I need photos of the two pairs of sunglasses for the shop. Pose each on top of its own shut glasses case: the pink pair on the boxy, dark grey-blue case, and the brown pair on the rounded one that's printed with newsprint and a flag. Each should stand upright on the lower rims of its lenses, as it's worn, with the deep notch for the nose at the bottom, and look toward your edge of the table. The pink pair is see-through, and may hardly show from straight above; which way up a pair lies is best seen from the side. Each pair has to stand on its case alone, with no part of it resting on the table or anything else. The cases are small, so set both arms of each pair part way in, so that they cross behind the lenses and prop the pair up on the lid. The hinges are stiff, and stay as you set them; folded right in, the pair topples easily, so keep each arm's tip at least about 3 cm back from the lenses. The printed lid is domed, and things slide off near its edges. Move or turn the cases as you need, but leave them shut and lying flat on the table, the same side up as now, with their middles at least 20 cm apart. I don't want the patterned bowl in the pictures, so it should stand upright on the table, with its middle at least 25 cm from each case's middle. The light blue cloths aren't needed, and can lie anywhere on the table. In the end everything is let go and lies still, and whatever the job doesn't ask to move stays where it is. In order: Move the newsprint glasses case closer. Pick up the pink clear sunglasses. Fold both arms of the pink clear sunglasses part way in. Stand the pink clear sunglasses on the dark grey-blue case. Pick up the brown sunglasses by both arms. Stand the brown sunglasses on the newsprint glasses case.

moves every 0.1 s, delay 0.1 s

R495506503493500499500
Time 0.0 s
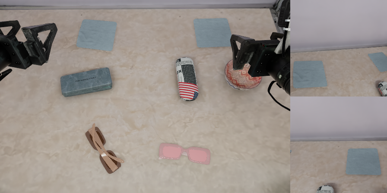C563 R561602338478533592597514518096 L447594337541527587590473466095

R490513506486499499500
R481522512474499498500
R475525515466499499500
R470529515459499500500
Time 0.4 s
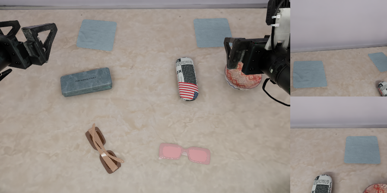C563 R557608342480551584598512516096 L447594337541527587590473466095

R469538510454498500500
R472543505451499499500
R474544500450499499500
R482536495457500499500
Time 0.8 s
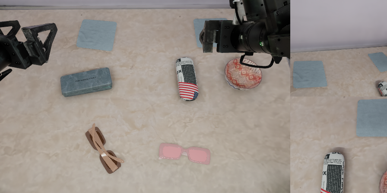C563 R546619351481581555598515512096 L447594337541527587590473466095

R488529489464500499500
R497516482475500499500
R500504482485501500500
R503497485492501501500
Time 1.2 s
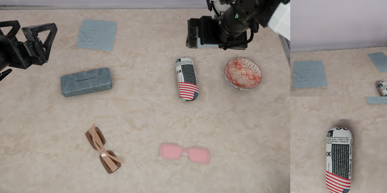C563 R542627351483594531598515509096 L447594337541527587590473466095

R502494490495501501500
R501493495498501502500
R500492497
R500494499
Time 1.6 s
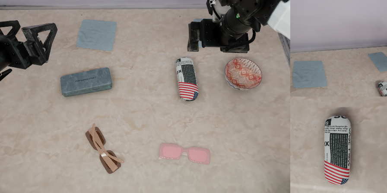C563 R543627349483595527598516508096 L447594337541527587590473466095

R500495499
R500495500
R500497500
R500497500
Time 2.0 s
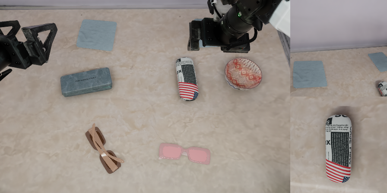C563 R543627349482595527598517507096 L447594337541527587590473466095

R500498500
R500498500
R500498500
R500498500
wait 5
R498508502498500498500
R495519503495500497500
R491538506490500493500
R488558508484499490500
R485578508479499487500
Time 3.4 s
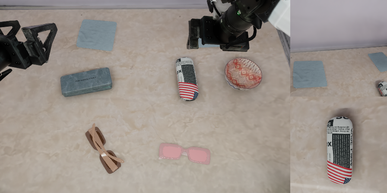C563 R541629351483595525599516506096 L447594337541527587590473466095

R485588504475498485500
R487586499478498486500
R490580496481498487500
R496568491486499490500
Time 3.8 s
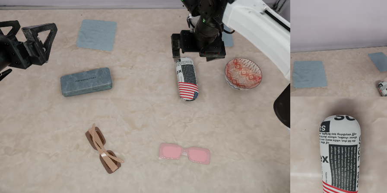C563 R536653355493600506600506505096 L447594337541527587590473466095

R499558491491499493500
R501547492494500495500
R501543494496500496500
R500533496497500497500
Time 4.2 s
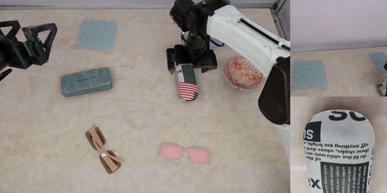C563 R536664354497600500600503505096 L447594337541527587590473466095

R500527496497499497500
R501524494496499496500
R502523492496499496500
R502523491495499495500
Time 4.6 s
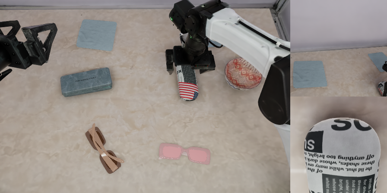C563 R535666355496600502600504505096 L447594337541527587590473466095

R503523490495499495500
R502520491495499496500
R502515493496499496500
R502509496498500497500
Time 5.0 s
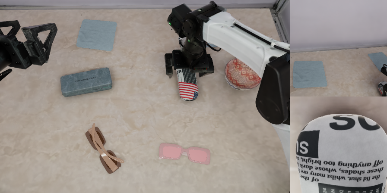C563 R535671353498600499600502506096 L447594337541527587590473466095

R503502498
R502497500
R502497500
R501496500
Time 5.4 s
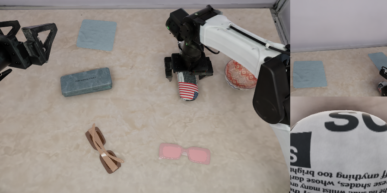C563 R536672353500600498600500506096 L447594337541527587590473466095

R500496500
R500496501
R500496501
R499497501
R500497501
R500497501
R500497501501500501494
R500497501501500501494
R500497501500500501488
R499495501501500501488
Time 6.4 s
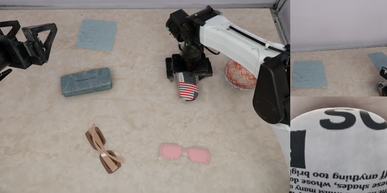C563 R536673352501600497600500505087 L447594337541527587590473466095

R499495501501500501488
R499495502501500501488
R499495502501500501488
R499495502501500501488
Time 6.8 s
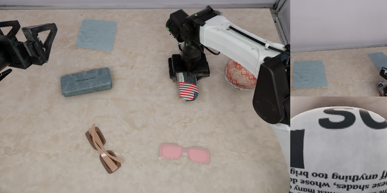C563 R536673352501600497600500505068 L447594337541527587590473466095

R499495502501500501488
R499495502501500501488
R499496502501500501488
R499497502501500501494
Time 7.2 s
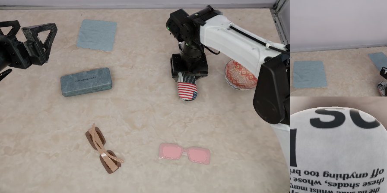C563 R536672352500600498600500505060 L447594337541527587590473466095

R499497502501500501494
R497483500501502501494
R496470498500504500504
R488470492500517500500
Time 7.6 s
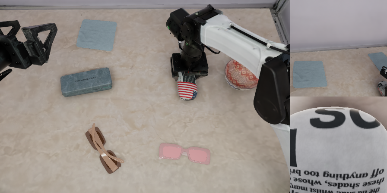C563 R535670353500600499600500504060 L447594337541527587590473466095

R482475484500529500500
R477491473497539499500
R474502468496544499500
R474508468495547499500
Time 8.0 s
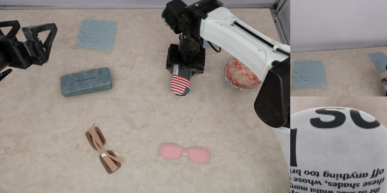C563 R529662350497600502597503477060 L447594337541527587590473466095

R477510469495549498500
R477509472496550499500
R476509472497550499500
R476510472497551499500
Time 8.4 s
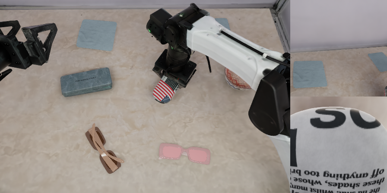C563 R522663342499600500578501438060 L447594337541527587590473466095

R475511472498551499500
R480518478498541499500
R487526484498532499500
R494529490498520499500
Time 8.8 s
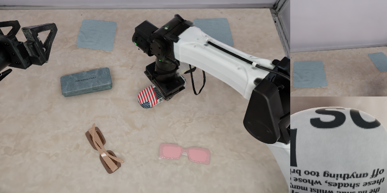C563 R515665335499600500549500413060 L447594337541527587590473466095

R499530495498513499500
R499523497499507500500
R499518497499504499500
R500514496
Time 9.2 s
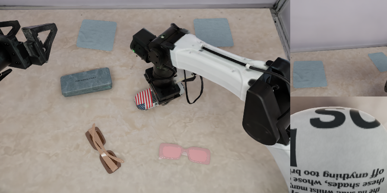C563 R515670335499600501540502408060 L447594337541527587590473466095

R500511496
R500511495
R501511494497500499500
R501511494497500498500
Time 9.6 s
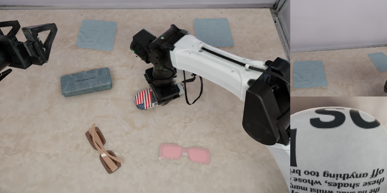C563 R515670335498600501539502408060 L447594337541527587590473466095

R501510494497500498500
R500508496
R500508496
R501508497
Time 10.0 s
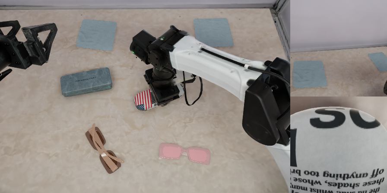C563 R514670334498600501538502408060 L447594337541527587590473466095

R502508498
R502507498
R502506499
R501502499
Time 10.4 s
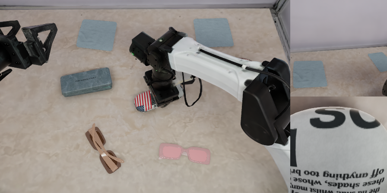C563 R515672334499600500538500408060 L447594337541527587590473466095

hold
hold
R501500500500500500536
R501500500500500500536
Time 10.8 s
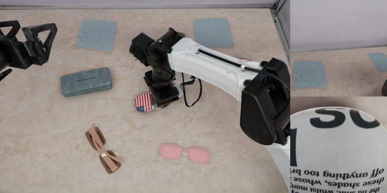C563 R514672334499600500538500408069 L447594337541527587590473466095

R501500500500500500526
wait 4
R501486500
R501472500
R502451496500491500500
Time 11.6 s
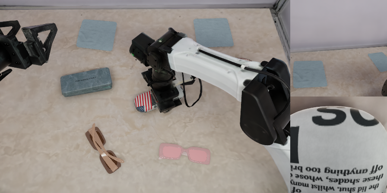C563 R515672333501600498538498408095 L447594337541527587590473466095

R501434494501482502500
R504441486501469502500
R506450479501460502500
R506457475501453503500
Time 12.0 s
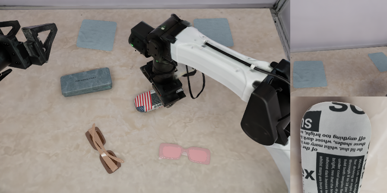C563 R516660332501600498555498416095 L447594337541527587590473466095

R505462474502449504500
R505467475502448505500
R505470477502447505500
R503470479503447506500
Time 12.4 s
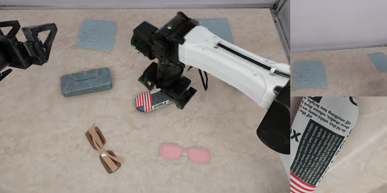C563 R518653324501600495586497448095 L447594337541527587590473466095

R502470480503446507500
R502470478503446506500
R502470478503446507500
R503471478503446506500
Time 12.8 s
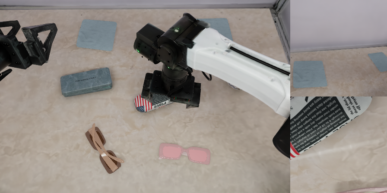C563 R519648318499600495600501493095 L447594337541527587590473466095

R504472477502447506500
R504472477502447506500
R504472477502447506500
R505472476502446506500
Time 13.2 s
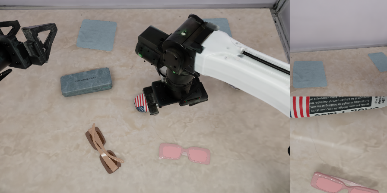C563 R520644312499600493592504539095 L447594337541527587590473466095

R505472476502446506500
R506473475501446506500
R506473475501446506500
R506474475501447506500
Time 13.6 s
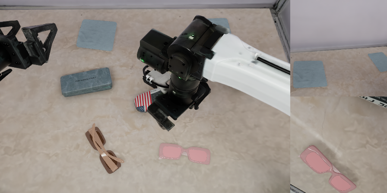C563 R521638305499600492564506577095 L447594337541527587590473466095

R506475475501448506500
R505477478501455505500
R504480482501461505500
R503484488501473504500
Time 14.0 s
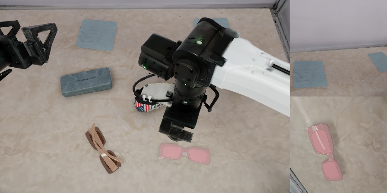C563 R523634299501600491526508596095 L447594337541527587590473466095

R502487493501483504500
R501488495501490504500
R500488496501494504500
R500488497501495504500
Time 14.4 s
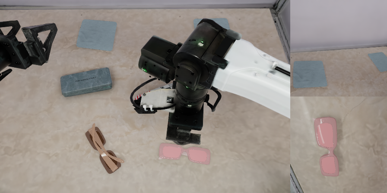C563 R523634298502600491515509598095 L447594337541527587590473466095

R499488497502496505500
R499489497502497504500
R499492498501499504500
R498497499
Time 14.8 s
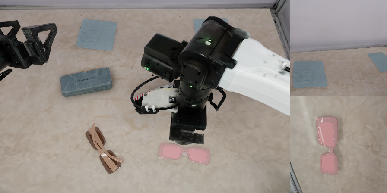C563 R523630297499600493512508599095 L447594337541527587590473466095

R498503500
R498505501
R499505501
R499504502
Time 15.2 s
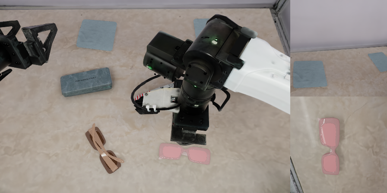C563 R523630296498600492511508599095 L447594337541527587590473466095

R500504501
R499503501
R500503501
R500503501
R500503501
R505511498500500499494
R510519495500500499494
